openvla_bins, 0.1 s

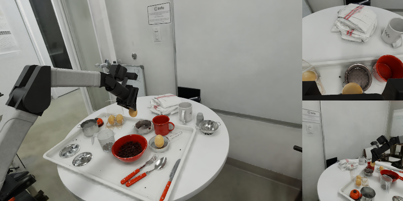R -100 41 846, 41 33 85, 86 15 -48, 36. Camera 560, -12 -89 -43

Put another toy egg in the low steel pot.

129 129 128 128 129 128 85
